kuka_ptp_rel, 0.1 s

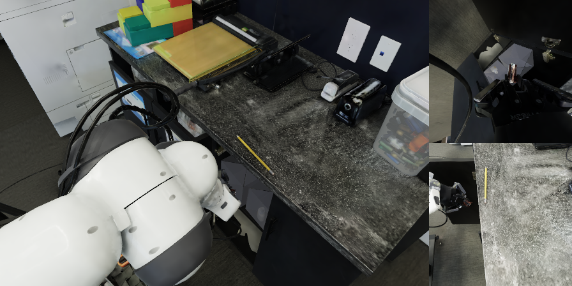R joints -8 66 30 -111 28 212 6, 635 177 -109, 52 20 -83, 49 73 48, 30. Camera 275 -223 763, 39 52 -76, 80 -60 0

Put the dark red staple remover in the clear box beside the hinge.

PTP_REL {A1 2.21, A2 2.97, A3 -0.83, A4 5.23, A5 -0.85, A6 -0.67, A7 1.02}
GRIP(0.3)
